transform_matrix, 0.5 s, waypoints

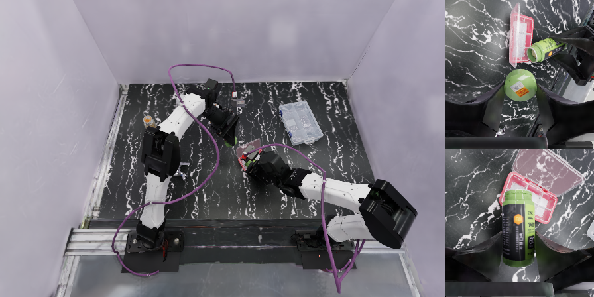R 252 -87 60, 63 38 -68, 70 -65 29, 49. L 355 29 126, -16 -66 -73, -71 -44 55, 48. Camera -162 48 952, 50 1 -87, -1 -100 -2
right matrix: 0.333 0.704 0.627 0.252 0.662 -0.648 0.376 -0.087 0.671 0.290 -0.682 0.060; gripper: 0.049
left matrix: 0.683 -0.713 -0.158 0.355 -0.610 -0.437 -0.662 0.029 0.403 0.548 -0.733 0.126; gripper: 0.048

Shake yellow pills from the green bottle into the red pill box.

right matrix: 0.751 0.132 0.647 0.234 -0.182 -0.901 0.395 -0.053 0.634 -0.414 -0.653 0.060; gripper: 0.007
left matrix: 0.682 -0.713 -0.159 0.355 -0.611 -0.437 -0.660 0.029 0.401 0.548 -0.734 0.126; gripper: 0.004
